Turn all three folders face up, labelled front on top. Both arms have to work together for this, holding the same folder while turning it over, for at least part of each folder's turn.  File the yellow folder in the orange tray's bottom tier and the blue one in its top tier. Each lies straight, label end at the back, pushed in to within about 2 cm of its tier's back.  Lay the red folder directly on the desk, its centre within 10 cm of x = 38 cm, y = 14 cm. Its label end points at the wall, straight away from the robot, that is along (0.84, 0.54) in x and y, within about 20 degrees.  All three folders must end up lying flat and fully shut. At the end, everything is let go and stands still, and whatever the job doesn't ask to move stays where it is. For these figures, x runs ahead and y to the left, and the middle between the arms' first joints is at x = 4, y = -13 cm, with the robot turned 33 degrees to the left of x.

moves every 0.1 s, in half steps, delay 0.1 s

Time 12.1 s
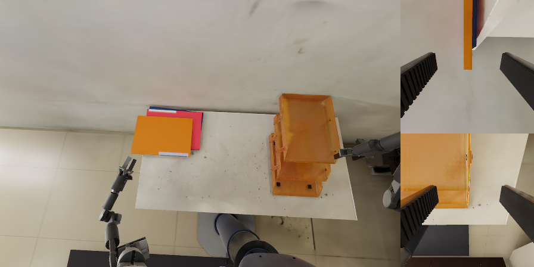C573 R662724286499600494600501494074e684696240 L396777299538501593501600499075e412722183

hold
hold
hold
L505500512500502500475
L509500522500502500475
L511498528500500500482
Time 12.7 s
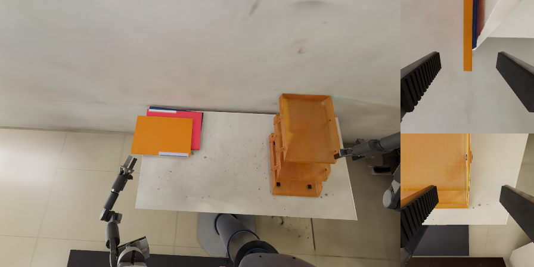C573 R662724286499600494600501494074e684696240 L397777300538500592501600499058e413722184

L511498528
L511498528
L513498527
L513498527
L509500522
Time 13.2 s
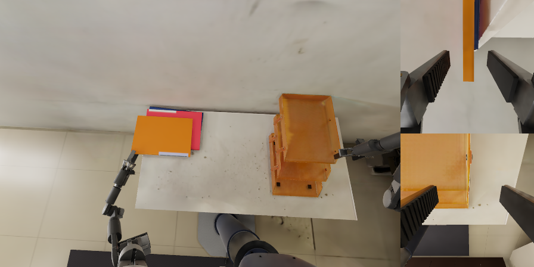C573 R662724286499600494600501494074e684696240 L400777307538501593501600499048e414722188

L505498512502500500460
L502498502502500500460
L500500500500500500463
L500502500500500500483
L500500500500500500491
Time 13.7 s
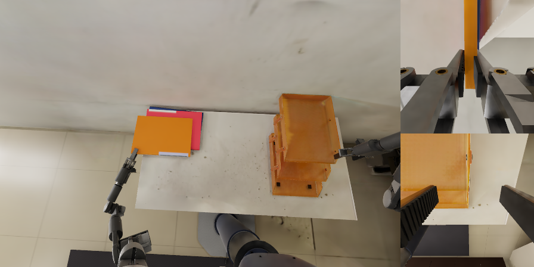C573 R662724286499600494600501494074e684696240 L401777309538500593500600500009e414723189

L500500500500500500491
L500500500500500500491
L500466500
L500430500
L529434483492514494491
L559450471483526487491
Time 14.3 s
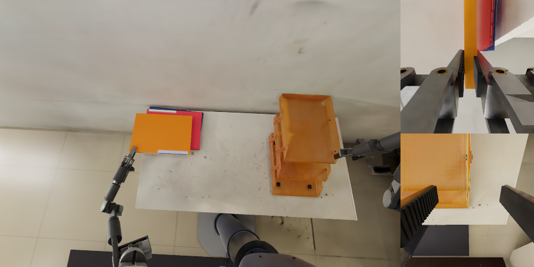C573 R662724286499600494600501494074e684696240 L401770310538500593501600499009e415723183

L567458469481528485491
L565458469481528485491
L565456469483530485491
L563456471483528485491
L563458471481528487491
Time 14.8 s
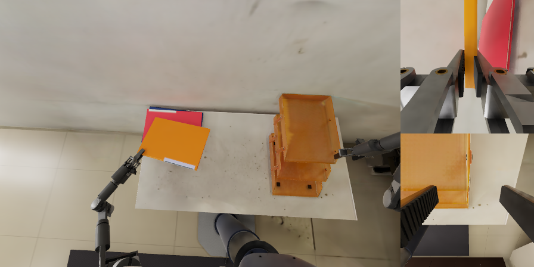C573 R662724286499600494600501494074e684696240 L419756303562507578516596479009e404716172

L565456471481530487491
L563456473483528485491
L563456473483528485491
L563454473483528485491
L563454473483528485491
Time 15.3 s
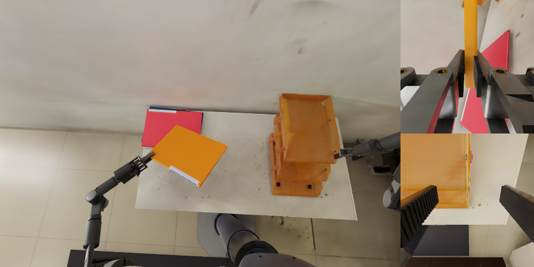C573 R662724286499600494600501494074e684696240 L437744295581507558522588458009e393709174

L565454473481528483491
L563454475481528485491
L563454475483528485491
L563452475483528483491
L565452475483530483491
